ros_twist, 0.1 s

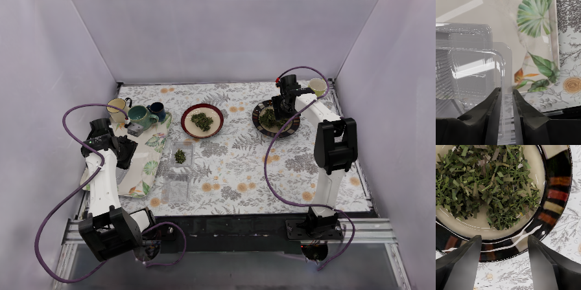R 467 -247 88, 50 -5 -87, 12 -98 13, 49. L 215 384 155, 42 -1 -91, -35 -92 -15, 11. Camera -183 28 944, 51 2 -86, 0 -100 -2

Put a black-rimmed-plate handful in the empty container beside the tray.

right_twist: {linear: {x: 0.002, y: -0.001, z: 0.007}, angular: {x: 0.03, y: 0.03, z: 0.01}}
right_gripper: {position: 0.048}
left_twist: {linear: {x: 0.000, y: 0.000, z: 0.000}, angular: {x: 0.00, y: 0.00, z: 0.00}}
left_gripper: {position: 0.004}
